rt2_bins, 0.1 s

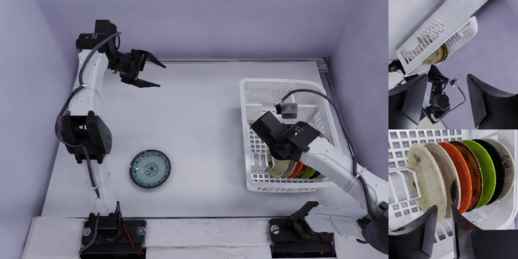R 214 -255 182, 55 -41 -73, -19 -91 37, 22. L 434 159 286, 23 -69 -69, 76 -32 57, 55. Camera -161 48 968, 50 -1 -87, -1 -100 0

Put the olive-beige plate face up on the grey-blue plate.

0 129 126 123 127 127 128 194 128 128 128 128 128 128 102
